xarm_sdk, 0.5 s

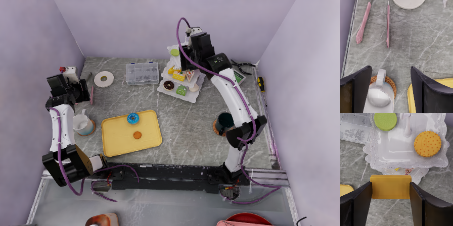R 437 -80 322, 76 28 -58, 33 -94 -3, 55. L 326 422 194, 76 13 -64, 17 -99 1, 57. Camera -161 -13 972, 46 1 -89, 4 -100 1
right.set_servo_cartesian([436.6, -79.6, 321.9, -177.3, -54.2, 17.2])
right.set_gripper_position(517)
left.set_servo_cartesian([325.6, 422.1, 194.0, 179.5, -50.3, 10.2])
left.set_gripper_position(539)

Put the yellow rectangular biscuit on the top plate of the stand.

right.set_servo_cartesian([491.0, -64.6, 318.0, -180.4, -57.6, 22.4])
right.set_gripper_position(415)
left.set_servo_cartesian([325.5, 422.1, 193.9, 179.3, -50.4, 10.4])
left.set_gripper_position(540)
